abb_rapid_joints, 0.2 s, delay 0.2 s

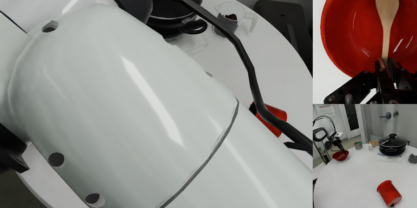R joints 52 68 -20 -99 44 173 15, 582 278 52, 27 -4 -96, 20 98 1, 9. Camera 1 197 862, 55 -18 -81, -10 -98 15
MoveAbsJ [52.3,67.9,-20.4,-98.5,44.1,173.0,14.8], vmax, fine, tool0;
g_MoveTo 8.7;

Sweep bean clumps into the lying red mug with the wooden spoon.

MoveAbsJ [52.2,67.8,-20.4,-98.5,44.1,173.0,14.8], vmax, fine, tool0;
g_MoveTo 0.1;
